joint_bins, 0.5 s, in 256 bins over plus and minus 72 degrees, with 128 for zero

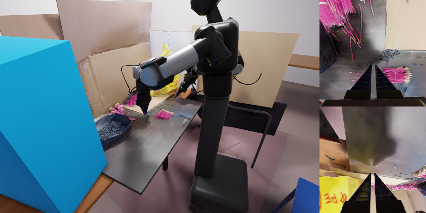R joints 22 -22 27 -136 3 67 107, 247 -156 33, 45 10 -89, -20 98 1, 12. L joints -58 49 -64 -94 65 78 42, 359 172 45, 4 -1 -100, -18 -98 0, 13. Camera -85 1032 645, 32 -81 -50, -93 -37 0

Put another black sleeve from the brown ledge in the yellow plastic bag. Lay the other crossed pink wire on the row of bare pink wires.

140 123 104 133 117 116 140 38 121 116 134 182 137 126 180 33
